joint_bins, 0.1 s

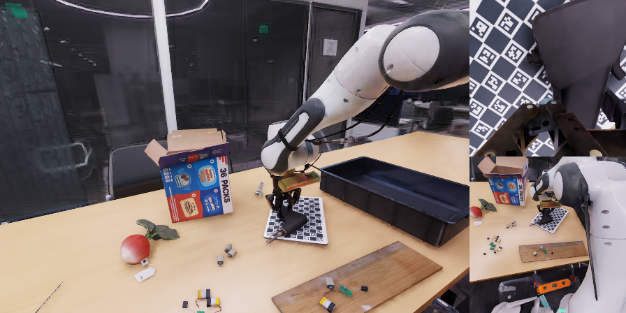R joints 2 45 -5 -95 -1 137 7, 663 -37 23, -7 -7 -100, 14 99 -8, 45. Camera 106 480 506, 83 -46 -32, -49 -87 -2

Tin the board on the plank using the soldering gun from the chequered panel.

128 126 128 126 128 128 128 15
